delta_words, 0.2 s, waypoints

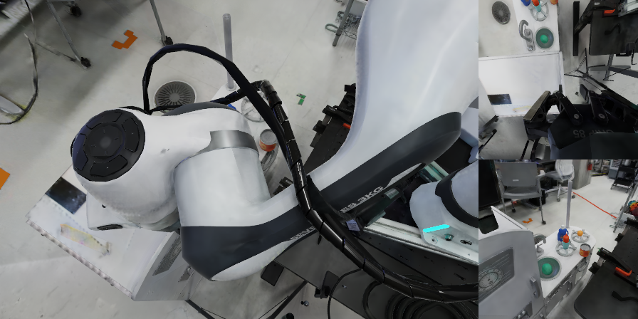R -111 588 125, 1 100 1, 82 -1 -57, 47. Camera 1062, 0 92 40, 100 0 0

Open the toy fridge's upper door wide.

R left 23 down 2 near 7 tipnear 1 ccw 4 tipleft 1 close 1
